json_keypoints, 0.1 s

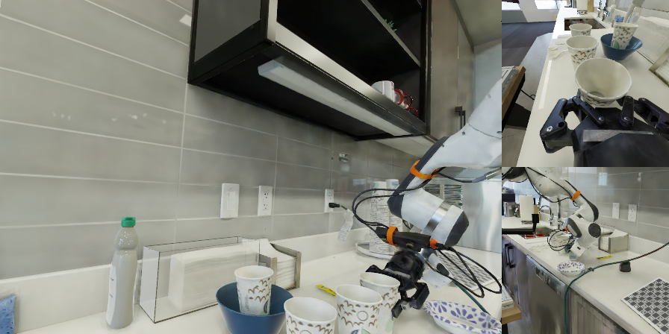R 497 -111 53, 14 84 -53, 99 -17 0, 78. Camera 237 531 316, 75 -65 7, -66 -75 6
{"arm": {"points": [480.1, -211.7, 116.0, 449.3, -102.9, 52.8, 545.6, -119.7, 52.6]}}

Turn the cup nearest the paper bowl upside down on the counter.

{"arm": {"points": [479.7, -212.0, 120.5, 449.1, -103.0, 57.6, 545.4, -119.9, 57.5]}}
